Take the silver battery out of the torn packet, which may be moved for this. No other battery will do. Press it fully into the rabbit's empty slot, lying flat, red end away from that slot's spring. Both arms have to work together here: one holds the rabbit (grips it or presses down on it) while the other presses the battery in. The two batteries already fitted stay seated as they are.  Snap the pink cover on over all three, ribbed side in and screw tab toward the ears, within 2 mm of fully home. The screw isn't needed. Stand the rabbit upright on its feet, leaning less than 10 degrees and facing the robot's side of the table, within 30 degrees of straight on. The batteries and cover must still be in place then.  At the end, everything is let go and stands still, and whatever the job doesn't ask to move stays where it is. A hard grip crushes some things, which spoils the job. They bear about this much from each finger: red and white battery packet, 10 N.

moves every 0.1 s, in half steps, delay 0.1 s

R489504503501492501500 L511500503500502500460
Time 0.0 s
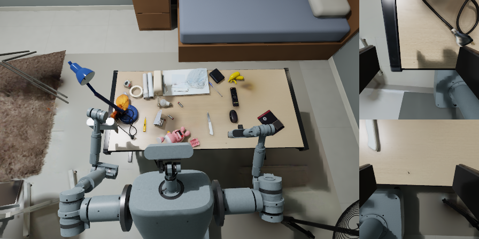C567 R587808350496597522600503504088e609797278 L382812361500600500600500500088e378791296

R476508507503482503500 L527502501500504500460
R456516513507466507500 L552502507500506503470
R441522517507454510500 L575504513500508506487
R435524517507452510500 L586504515500510506495
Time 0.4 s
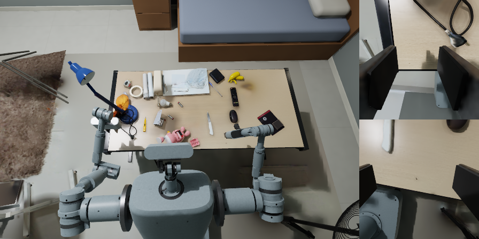C567 R579810353487596526597507524088e609798277 L389812362497600500600503498043e381790297

R434524518509450511500 L589502515501512504500
R435526517509450511500 L592502515501512504500
R434524518509450511500 L592502515500512506500
R432524517507450510500 L592502515501512507500
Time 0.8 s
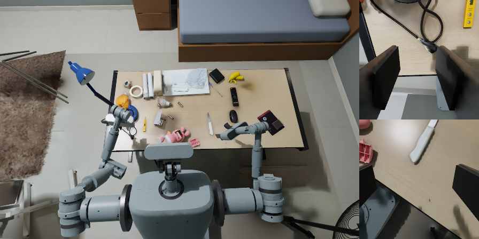C567 R565815358469592524579511561088e609798275 L408812366492600502599509490040e391789302

R434524518508450508500 L592504515501510507500
R434524521510450510500 L592508515500510506500
R432524520509450511500 L589512515500512506500
R434524518507450510500 L588516514500512506500e530478524
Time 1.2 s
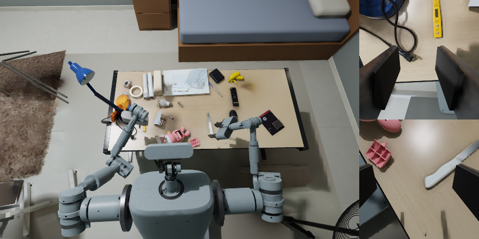C567 R550820362454587515548510587088e608797280 L427813371486599504597515483040e402785307

R434522518509450511500 L589520513500510506500e525476525
R432522520509450511500 L585526514500510506500
R432522520508450508500 L585530514500510506500
R432522520510448510500e446486559 L586534513500510506500
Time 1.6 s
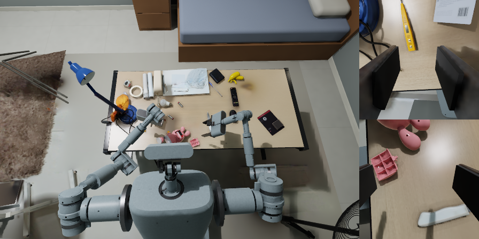C567 R536824366443582501509505599088e604795290 L445818375481598507595520476040e410780312

R432522520509448511500e438484562 L586536513499510504500
R429520520507450510500 L579534511499510504500e538466524
R434520521510452510500 L575532510500510506500e535462524
R452514514507466507500 L551522506499506504500
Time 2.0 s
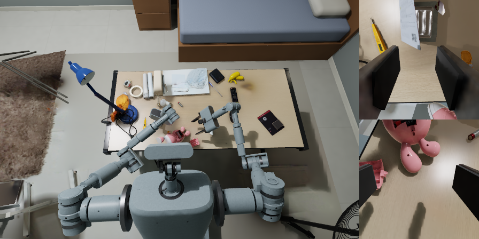C567 R522829371439578484469496595088e592791302 L463825380476597509592525469040e419773315

R463506509501478504500e377486516 L535514499499504501500
R477502503500488503500e418490506 L518508496
R483496497 L506504494
L506504494
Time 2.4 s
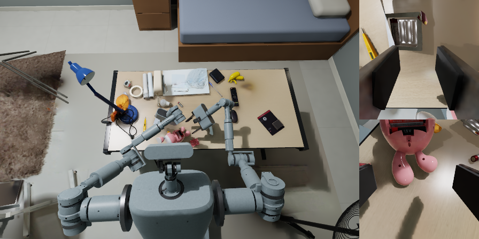C567 R515831373440576476455492589088e574788307 L468828381475596510590527467040e424770317

L504504493
L504504493
L504504493
L503502497
hold
R496508499 L499506504497500497460
R492516497 L497510511499498496460
R486526494 L494518523499498496478
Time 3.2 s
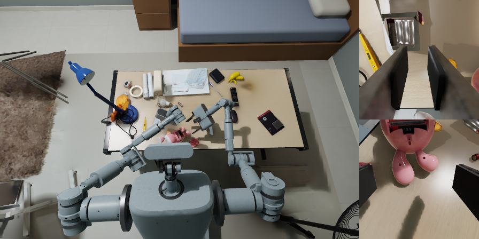C567 R515832373440576476455493589088e574788307 L469828381476597509591525467011e424769317

R480536492 L492526531497498494500
R479532490 L489526523
R482524490e476500493 L484526513e483496511
R487516493e477498494 L490520507e483496511
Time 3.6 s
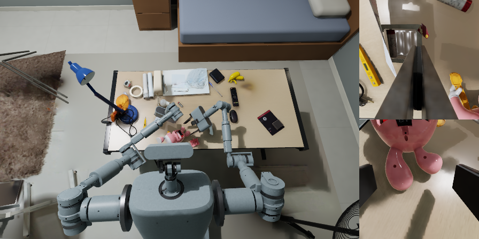C567 R511839371440577476456493589088e572789305 L468834386479598508592522468000e423768319

R490508496 L490514504
R496504499 L496506501
hold
hold
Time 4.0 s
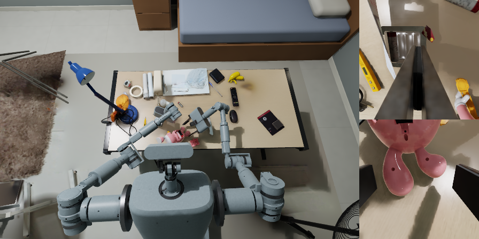C567 R510840370440577476455493589088e570789304 L466836387479598508592522468000e421768320

hold
R496504499499500499500 L494508503500498503500
R492508497 L490512504501498504500
R487512496 L484522507503498506500
R486516494500498500500 L476534510503498508500
R487516493 L482532507
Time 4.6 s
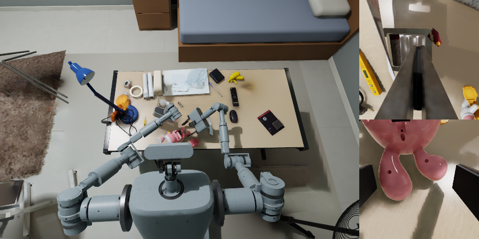C567 R508842370441577476455494589088e569789304 L463840389476597509592526469000e421767321

R489514494 L490526504
R493510496e483498497 L494518500
R494506497e483496497 L496510499
R496500499 L499506501
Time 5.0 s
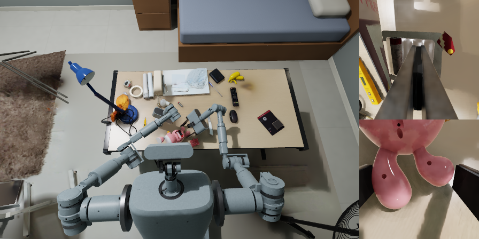C567 R506845369441577475455494589088e566789303 L461844390474596509591527470000e420768321

L500502500
hold
hold
hold
R500500500499500501495 L497500500501502499532
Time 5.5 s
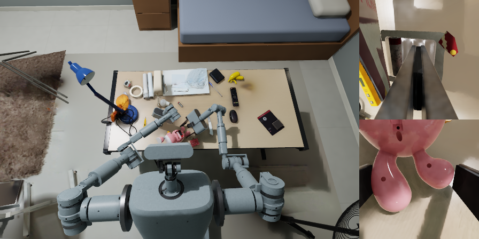C567 R505845369441577475455494589088e566789303 L461845390474596509591528470000e420768320

R500500500500500500495 L494500500500502497532
R500500500500500500493 L490502501496502493518
R500500500500500500493 L490502501496502487500
R500500500500500500493 L490500501496500484500
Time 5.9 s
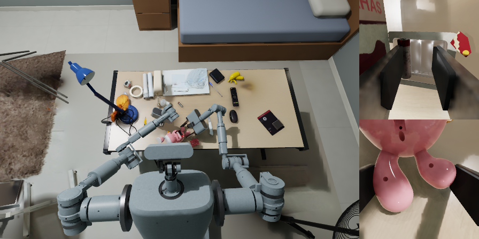C567 R506845369441577475455494589081e566789303 L460845390478597509592524468032e417769320

R500500500500500500495 L490498501493500482500
R500500500500500500495 L494494500496500484500
R500500500500500500506 L499490499499500490500
L506490494500500500500
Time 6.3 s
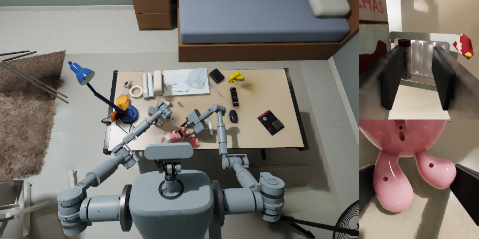C567 R506845369441577475455494589081e566789303 L459844390489599505594512468032e412771320

R500500500 L514488491501500507500
Re487498499 L514490491503502506500
Re487498499 L510494493503502506500
L504498496
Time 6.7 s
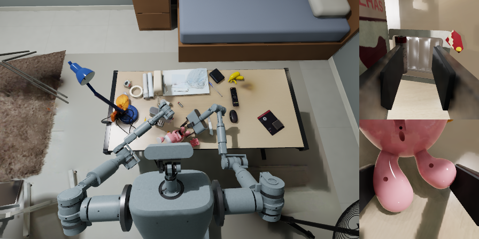C567 R505845369441577475455494589081e565789303 L461842388486599506593515467032e414771319

Le494496506
Le492498506
hold
hold
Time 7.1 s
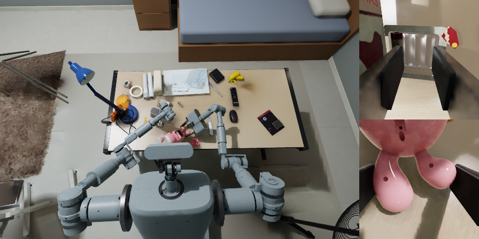C567 R505845369441577475455494589081e564789302 L462843387485599505593516467032e414771320

hold
hold
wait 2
L501500499500500500527
L503502497501498501527
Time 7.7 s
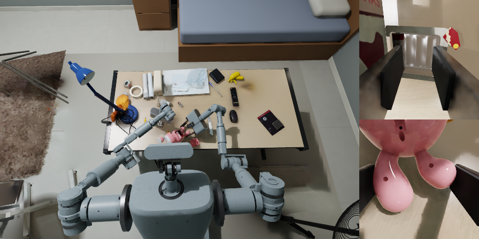C567 R505845369441577475455494589081e564789302 L461843387485599505593516467040e414771320

L500508497501498501510
L500512497
L499514499
L497518500
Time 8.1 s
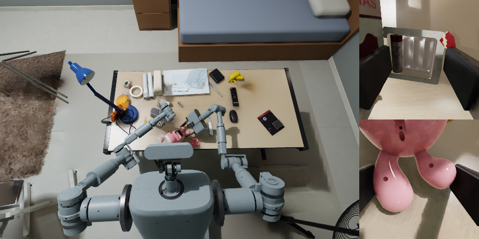C567 R505845369441577475455494589081e564789302 L461843388484599507593517468059e414771320

L497514500
L499508499
hold
hold
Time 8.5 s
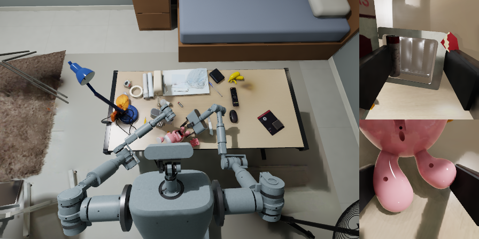C567 R505845369441577475455494589081e564789302 L461846388484599507593517468059e414771319

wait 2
L503500500500500503471
L504500499500500503471
L508502497500500500488
L516504487
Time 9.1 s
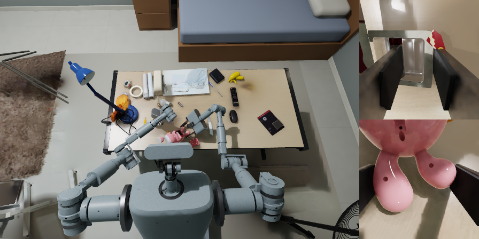C567 R505845369441577475455494589081e564789302 L461845388483598508593519468032e415771319

L510496493
L504494499
L501480501
L499468501
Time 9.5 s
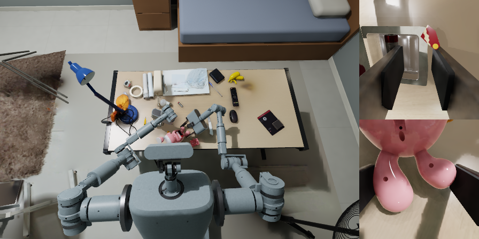C567 R505845369441577475455494589081e564789302 L462845387483598507593518468031e415771319

L484480513500500497500
L470494524
L472500520
L480500514499500499500
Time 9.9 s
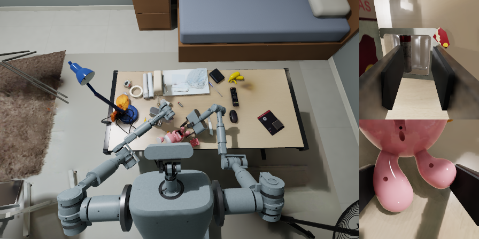C567 R505845369441577475455494589081e564789302 L459842389484599506593517468031e413771320

L490500507
L497500503
hold
hold
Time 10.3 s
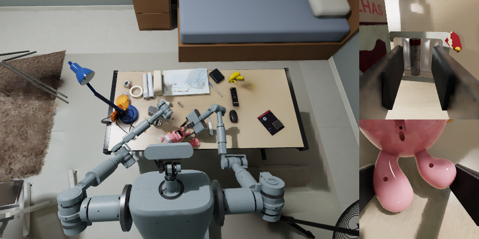C567 R505845369441577475455494589081e564789302 L457842390485599506593516468031e412770321

L500500500500500500489
L499504501500500500489
L496508504
L494512506
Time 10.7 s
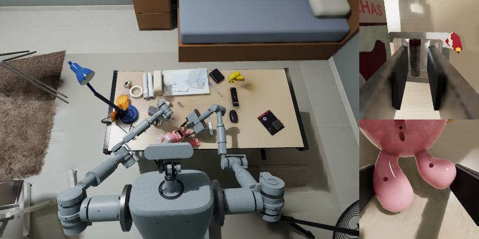C567 R505845369441577475455494589081e564789302 L457843390485599506593516468021e412770321

L496514501
L496516501
L497514500
L497508500
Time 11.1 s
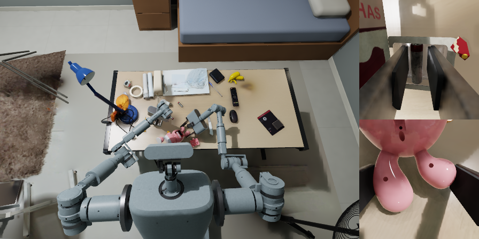C567 R505845369441577475455494589081e564789302 L456845391485599506593516468020e411770321

L499504501
hold
hold
hold
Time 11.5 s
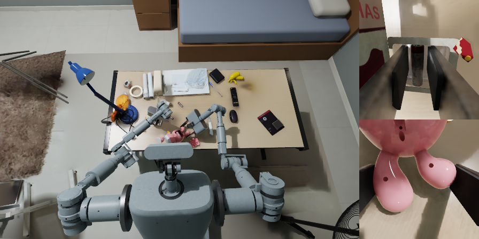C567 R505845369441577475455494589081e564789302 L456846392485599506593516468020e411770321

hold
L500502500500498500495
L499506499500498500495
L501504499500500500493
L500500500500500500493
L500500500500500500494
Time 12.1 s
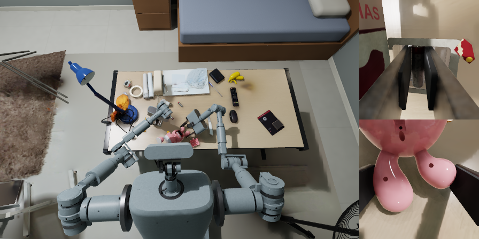C567 R505845369441577475455494589081e564789302 L456846392485599506593516468014e411770321

L500500500500500500495
L500500500500500500495
L500500500500498500506
L500494500
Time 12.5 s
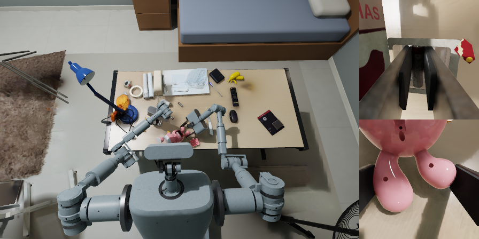C567 R505845369441577475455494589081e564789302 L456846392485599506593516468013e411770321

L501488499
R500498500 L504472499
L507456499
L516434490504496499500
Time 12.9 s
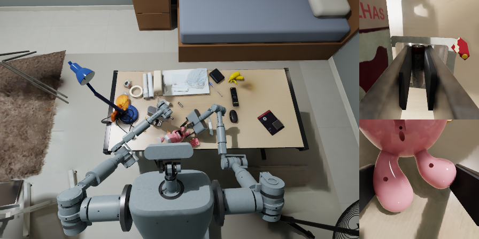C567 R505845369441577475455494589081e564789302 L456843391484599505593517468013e411770321

L523416483508490497500
L534416469517480494500
L542418455524470493500
R493500499500504500500 L547438442525466491500
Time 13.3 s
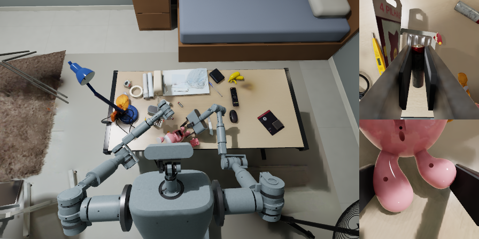C567 R505845369441577475455494589081e564789302 L461824386486598514597517483013e413773318

R487500496500508500500 L552452439527466490500
R479500496500514500500 L554476432528464491500
R470500496500520500500 L556494429528462491500
R467500493499520501500 L552514433521472493500
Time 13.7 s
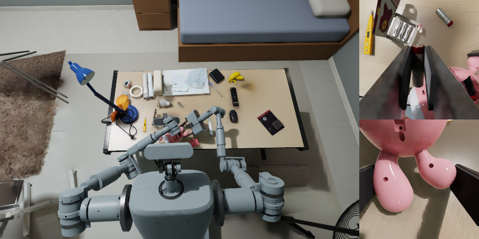C567 R502845368439577480462494592081e562791298 L472815373486594531598510515013e419781307

R469502492499520501500 L547526442516480496500
R477502494500514500500 L530524459508488497500
R484500496500508500500 L518520476
R493500499 L507512490
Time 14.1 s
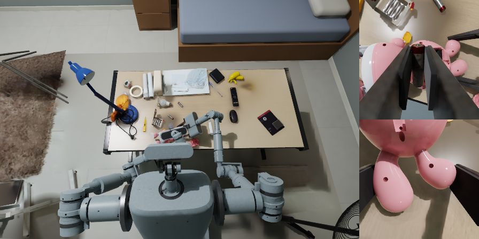C567 R497845368437577488474494596081e558793291 L481820362484591538596505528013e424787297

L500504497
hold
hold
L503506503
L506514506
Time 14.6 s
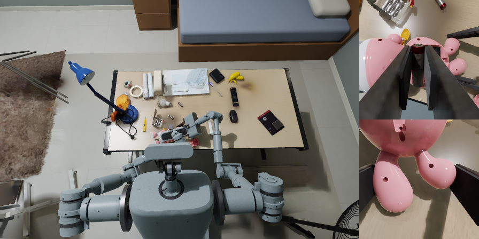C567 R496845368437577489475494597081e557793291 L481821362484591539596505528013e424787296

L503520506500500503500
L501522504
L500518503
L497512500
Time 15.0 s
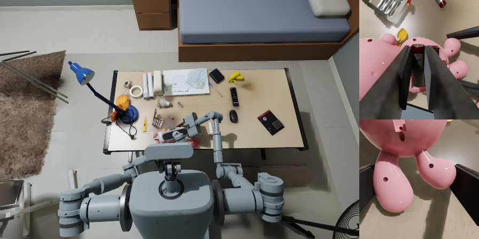C567 R496845368437577489475494597081e557793291 L482824363483591539596506528013e424787296

L499504499
L500502500
hold
hold
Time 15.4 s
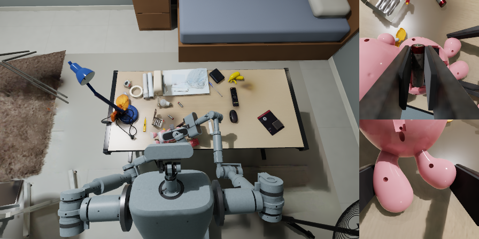C567 R496845368437577489475494597081e557793291 L482825364483591539596506528013e424787296

hold
L497502497
L494506497499500501500
L497506500
hold
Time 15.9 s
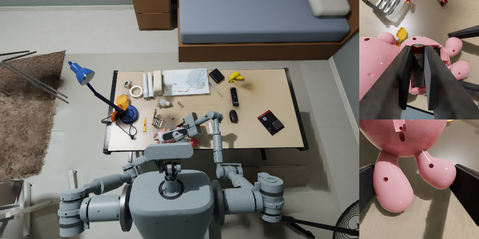C567 R496845368437577489475494597081e557793291 L482826363483591539596506528013e424787296

hold
hold
L499500499500500500514
L500500500500500500507
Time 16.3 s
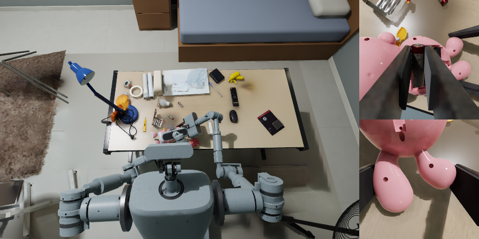C567 R496845368437577489475494597081e557793291 L482826363483591539596506528018e424787296

hold
hold
hold
hold
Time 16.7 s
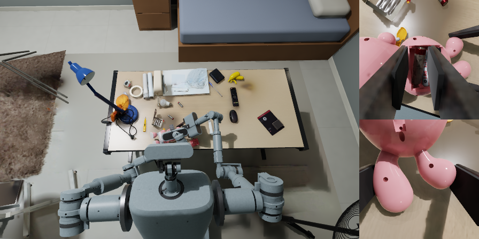C567 R496845368437577489475494597081e557793291 L482826363482591539596507528021e424787296

hold
L501498499496498499500
L503498500493498499500
L507494501476496493500
L511490503459494487500
L514490506456494485500
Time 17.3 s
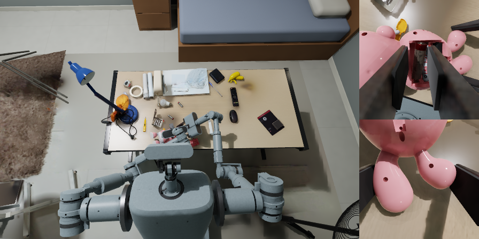C567 R496845368437577489475494597081e557793291 L483827362485596524595507529020e426784299

L510488510458494486500
L509494511459492487500
L507498513459492487500
L504498510472496492500
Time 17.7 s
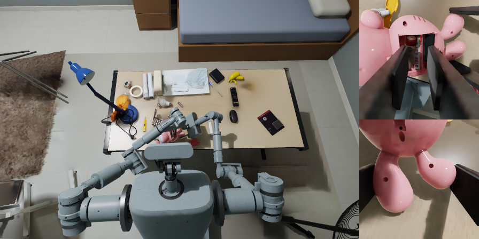C567 R496845368437577489475494597081e557793291 L485826362494600494595507531020e426773313

L503496508483498494500
L501498504492498497500
L499498504
hold
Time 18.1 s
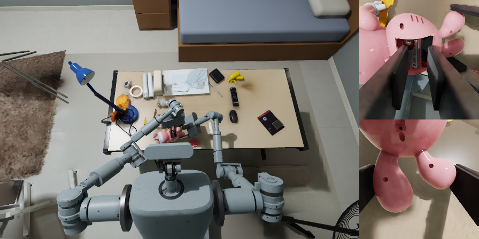C567 R496845368437577489475494597081e557793291 L485826364499598478594508533020e425765321

hold
L500502500500500500479
L499504501500500497479
L496508501
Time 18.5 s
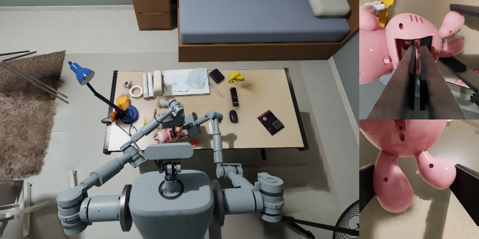C567 R496845368437577489475494597081e557793291 L486826364500598478594507533002e425765321

L496510501500500497500
L490504499e477502509
L486500497e475502509
L483500497
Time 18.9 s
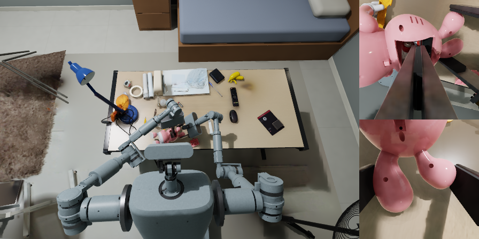C567 R496845368437577489475494597081e557793291 L485827364503598478594505533000e422766321

L484498496
L490504499
L497510497
L499508496
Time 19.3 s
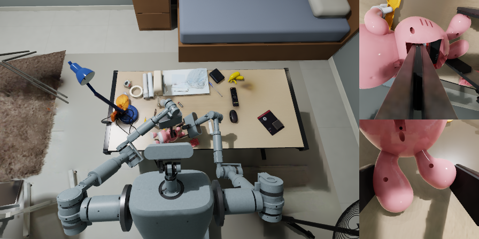C567 R496845368437577489475494597081e557793291 L482827364502598479594505533000e419767321

L500506497
L499504499e493496507
Le493494507
hold
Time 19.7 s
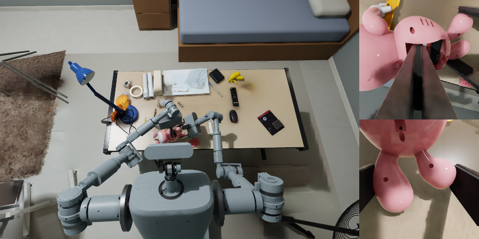C567 R496845368437577489475494597081e557793291 L482827363502598479594505533000e418767322

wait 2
L501504499
L500506497
L499508493
L497512492
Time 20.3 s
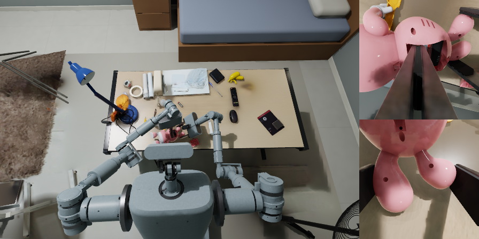C567 R496845368437577489475494597081e557793291 L482828363502598479594505533000e418767322

L499510493
L499508496
L500504497
hold
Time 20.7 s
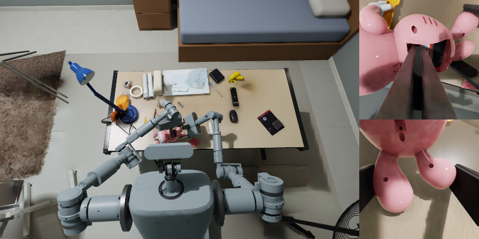C567 R496845368437577489475494597081e557793291 L482829363502598479594505533000e418769321

hold
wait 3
R501498499500500500514 L506498503
R503498500500500500508 L511492506
R503498500 L518470510
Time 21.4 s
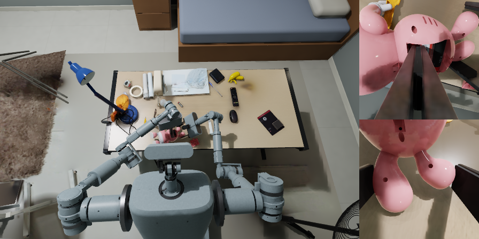C567 R496845368437577489476494597087e557793291 L482829363502598479594506533000e418768321

R504494501 L523452514
R511486503 L511438514504506484500
R520478503e523504506 L497430511511512469500
R524472504e524504507 L482434510515514459500
